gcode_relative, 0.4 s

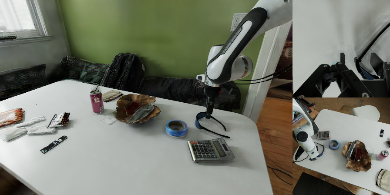R 553 -112 24, 0 0 -100, -49 87 0, 50. Camera 247 561 453, 69 -58 -44, -65 -76 -2

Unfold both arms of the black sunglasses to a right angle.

G91 G1 X-0.2 Y0.4 Z0.3 A0.0 B0.0 C0.0 S9.7
